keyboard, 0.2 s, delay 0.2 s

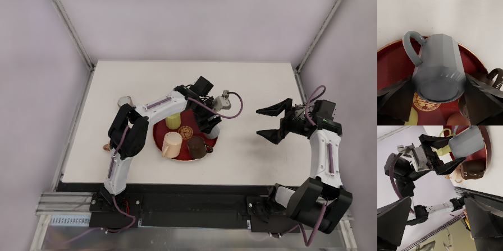R 262 706 428, -70 44 56, 17 87 -47, 87. L 80 852 504, 56 83 3, 20 -10 -97, 72. Camera 939, 0 86 50, 100 0 0

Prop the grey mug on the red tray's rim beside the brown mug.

L> w1 x20
